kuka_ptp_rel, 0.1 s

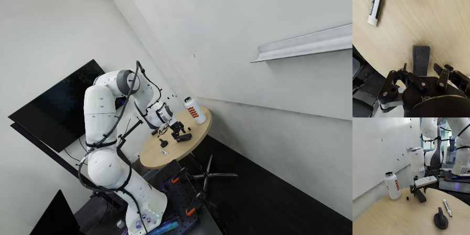R joints 16 38 31 -124 -40 152 125, 349 417 24, 0 1 -100, 74 67 0, 87. Camera 260 -598 585, 12 92 -36, 77 -32 -55

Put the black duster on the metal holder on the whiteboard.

; hold
